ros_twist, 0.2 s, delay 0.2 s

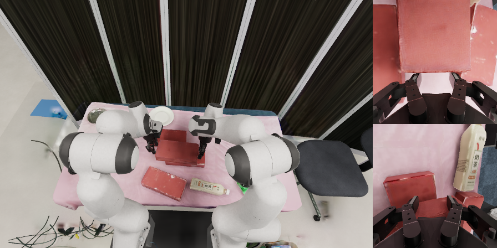R 393 -76 121, -36 14 -92, -93 6 37, 54. L 402 189 117, -20 -25 -95, -98 6 20, 53. Camera -157 -11 1204, 57 2 -82, 8 -100 3

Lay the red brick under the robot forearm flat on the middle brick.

right_twist: {linear: {x: 0.043, y: -0.071, z: -0.033}, angular: {x: 0.02, y: -0.01, z: 0.07}}
right_gripper: {position: 0.054}
left_twist: {linear: {x: 0.021, y: -0.072, z: -0.027}, angular: {x: 0.03, y: -0.02, z: 0.08}}
left_gripper: {position: 0.053}
